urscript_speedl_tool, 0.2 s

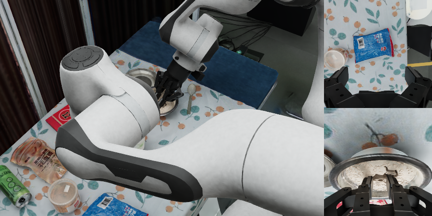R -5 1007 873, -53 78 -35, 55 0 -84, 22. L -117 749 449, 2 100 -2, 76 -3 -65, 85. Camera 1045, 0 77 64, 100 -1 0

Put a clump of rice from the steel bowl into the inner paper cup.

speedl(in_tool([0.000, -0.001, -0.001, 0.02, -0.01, 0.02]), a=5) # right
rq_move(217) # right
speedl(in_tool([0.000, 0.000, 0.000, 0.00, 0.00, 0.00]), a=5) # left
rq_move(0) # left
